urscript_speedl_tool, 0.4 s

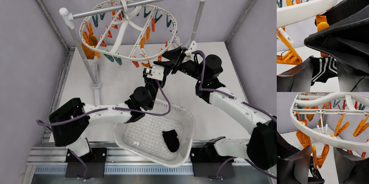R 66 508 448, -87 -20 44, 47 -13 87, 39. L 63 565 439, 30 -20 93, 95 3 -30, 40. Camera 856, -4 87 49, 100 4 0

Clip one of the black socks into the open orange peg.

speedl(in_tool([0.000, 0.002, 0.001, 0.00, 0.00, -0.01]), a=5) # right
rq_move(140) # right
speedl(in_tool([0.001, 0.004, 0.001, -0.02, -0.01, -0.02]), a=5) # left
rq_move(96) # left
